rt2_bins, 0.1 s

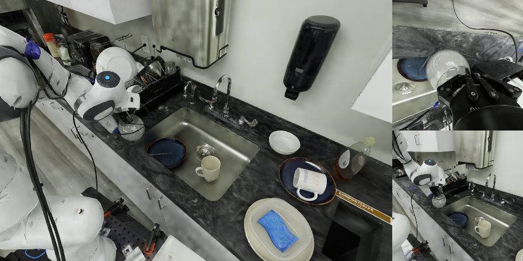R 454 289 118, 26 40 -88, 4 90 43, 6. Camera 35 -391 744, 60 38 -70, 54 -84 0

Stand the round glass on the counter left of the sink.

0 121 144 129 128 128 130 255
